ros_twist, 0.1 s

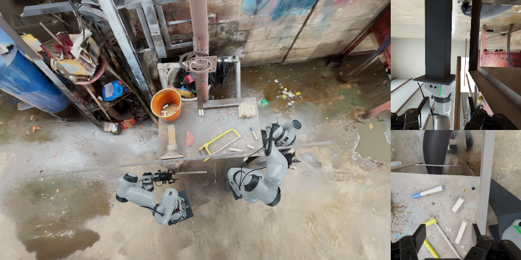R 211 -615 291, 8 19 -98, -97 25 -3, 70. L 224 209 -110, -27 -96 -1, 96 -27 -2, 58. Camera 4 -6 1889, 29 -5 -96, -34 -94 -6

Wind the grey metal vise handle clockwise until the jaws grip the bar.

right_twist: {linear: {x: 0.000, y: 0.000, z: 0.000}, angular: {x: 0.00, y: 0.00, z: 0.00}}
right_gripper: {position: 0.070}
left_twist: {linear: {x: -0.002, y: -0.003, z: 0.004}, angular: {x: 0.00, y: 0.00, z: 0.00}}
left_gripper: {position: 0.059}
